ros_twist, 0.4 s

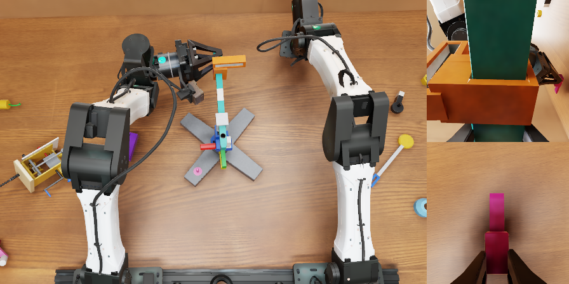R 610 -211 44, 50 -7 -87, -13 -99 0, 17. L 491 16 187, 18 -98 1, 3 -1 -100, 30. Camera 21 36 913, 34 -1 -94, -2 -100 0

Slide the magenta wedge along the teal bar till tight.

right_twist: {linear: {x: 0.000, y: 0.000, z: 0.000}, angular: {x: 0.00, y: 0.00, z: 0.00}}
right_gripper: {position: 0.000}
left_twist: {linear: {x: 0.001, y: 0.000, z: 0.001}, angular: {x: 0.01, y: 0.00, z: 0.00}}
left_gripper: {position: 0.000}
